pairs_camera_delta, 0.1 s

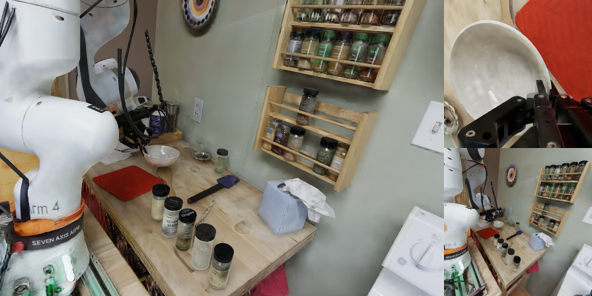R -299 16 973, 27 87 41, -93 34 -11, 7. Camera 510, 17 -92 -36

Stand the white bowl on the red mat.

position x=-47 y=+2 z=-57 rotation rx=+3.5 ry=-3.0 rz=-1.7 grip=-7
